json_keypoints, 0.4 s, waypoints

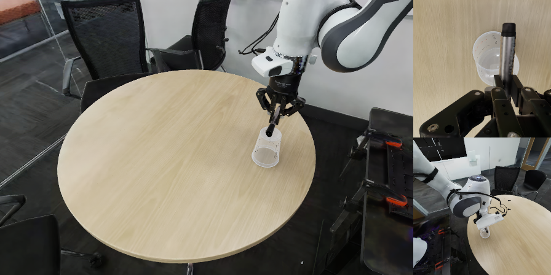R 472 -3 174, 0 0 -100, -100 0 0, 16. Camera 409 586 658, 31 -64 -71, -90 -43 -1
{"arm": {"points": [471.6, -2.4, 294.1, 489.9, -2.6, 174.1, 454.4, -2.4, 174.0]}}

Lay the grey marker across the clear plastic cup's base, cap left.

{"arm": {"points": [472.5, 1.8, 282.8, 483.0, 1.3, 162.8, 462.9, 1.2, 162.8]}}
